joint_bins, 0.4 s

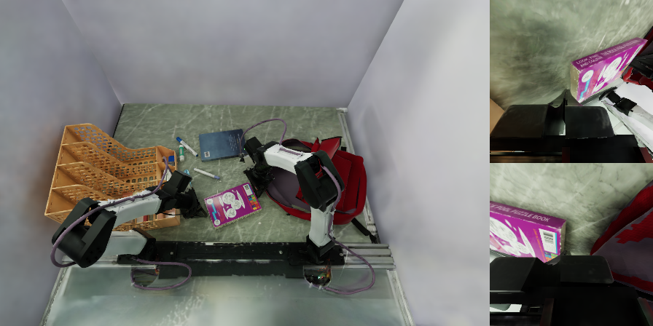R joints 34 111 71 -48 -13 2, 240 -96 19, -9 20 -97, 52 -83 -22, 0. L joints -32 73 23 -13 18 -58, 153 114 17, 20 -49 -85, 32 -78 53, 0. Camera -185 -18 960, 52 -2 -85, 0 -100 3

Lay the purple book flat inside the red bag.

130 131 127 131 126 127 0 133 125 122 150 139 128 0
